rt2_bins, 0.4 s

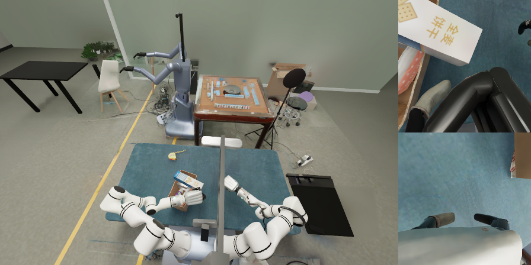R 377 -137 147, 13 23 -96, 46 85 27, 32, tips -5 97 117, -26 125 142, -27 78 76, -41 81 68, -55 74 64. L 274 42 231, 40 -24 -89, -3 -97 24, 34, tips 7 91 121, 32 120 145, 26 76 79, 40 79 71, 54 82 57. Camera -103 23 1252, 67 4 -74, 7 -100 1

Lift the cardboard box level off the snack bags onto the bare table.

0 91 161 140 136 124 142 163 128 128 128 128 128 128 128 128 128 128 128 128 128 128 128 135 196 133 126 127 130 158 128 128 128 128 128 128 128 128 128 128 128 128 128 128 128
